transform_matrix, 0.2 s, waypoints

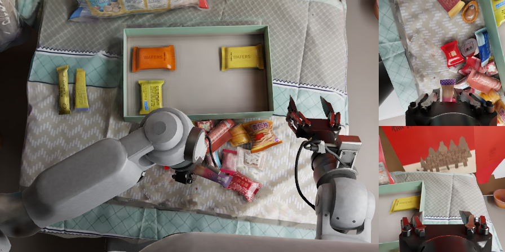R 431 -233 112, 82 12 -56, 6 -99 -12, 69. L 256 2 93, -5 -18 -98, 97 -25 0, 26. Camera 117 9 1176, 21 1 -98, 7 -100 0
right matrix: 0.571 0.062 0.819 0.431 -0.067 -0.990 0.122 -0.233 0.819 -0.125 -0.561 0.112; gripper: 0.069
left matrix: 0.244 0.969 -0.045 0.256 0.952 -0.248 -0.182 0.002 -0.187 0.001 -0.982 0.093; gripper: 0.026

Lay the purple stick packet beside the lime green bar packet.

right matrix: 0.571 0.062 0.819 0.431 -0.066 -0.990 0.121 -0.233 0.818 -0.123 -0.561 0.112
left matrix: 0.286 0.957 -0.047 0.263 0.940 -0.289 -0.182 0.010 -0.187 0.008 -0.982 0.095; gripper: 0.022
